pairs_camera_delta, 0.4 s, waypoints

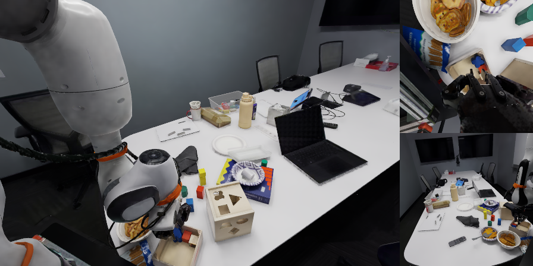R -81 341 581, 7 84 54, 73 -42 55, 30. Camera 683, -7 -83 -55

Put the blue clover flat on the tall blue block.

position x=+6 y=-2 z=+7 rotation rx=+0.2 ry=-0.7 rz=-0.2 grip=+1
